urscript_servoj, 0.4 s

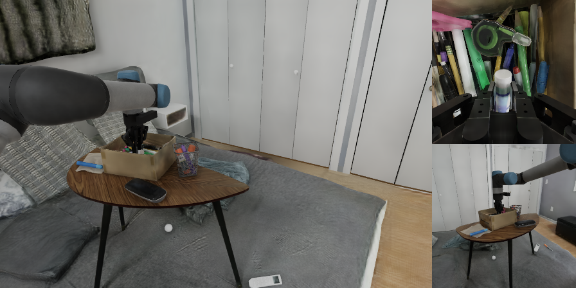R joints -185 -36 50 -103 -90 104, 832 66 86, 0 0 -100, -95 32 1, 19. Camera -159 -383 566, 91 12 -40, 13 -99 -1
servoj([-3.2245, -0.6308, 0.8659, -1.8033, -1.5691, 1.8112])
rq_move(198)

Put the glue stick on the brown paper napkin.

servoj([-3.2114, -0.6922, 0.8276, -1.7463, -1.5410, 1.9771])
rq_move(254)
